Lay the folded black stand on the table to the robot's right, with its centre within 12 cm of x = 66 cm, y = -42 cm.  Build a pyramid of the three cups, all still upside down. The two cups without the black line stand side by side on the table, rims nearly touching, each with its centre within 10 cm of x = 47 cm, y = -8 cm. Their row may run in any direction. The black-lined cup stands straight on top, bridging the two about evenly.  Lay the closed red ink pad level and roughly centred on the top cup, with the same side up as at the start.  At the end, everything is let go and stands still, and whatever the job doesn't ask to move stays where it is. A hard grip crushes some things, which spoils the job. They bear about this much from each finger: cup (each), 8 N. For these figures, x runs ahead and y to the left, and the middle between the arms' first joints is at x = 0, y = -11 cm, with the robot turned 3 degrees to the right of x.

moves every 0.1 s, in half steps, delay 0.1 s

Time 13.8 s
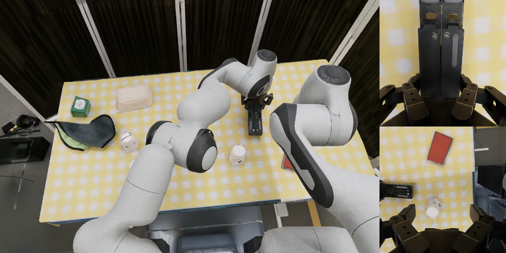C561 R576704350499600502499502400085e575621230 L570770420505600497600495493059e490678333

L486530521507498513490
L484526519507498513490
L487524517507500513490
L489520515507500511490
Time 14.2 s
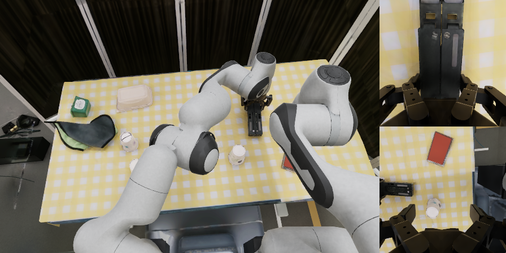C561 R576704350499600502499502400085e575621230 L570774421505600497600495494059e492683333

L491520513507500511490
L489520513507500511490
L491522515507500511490
L491518515507500511490
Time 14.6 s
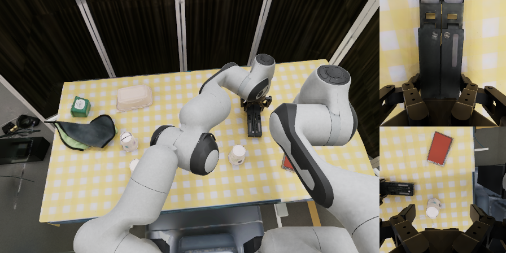C561 R576704350499600502499502400085e575621230 L569777421505600497600495494059e492685333

L491514515507500511490
L489512513507502511490
L489512513507502511490
L489512511507502511490
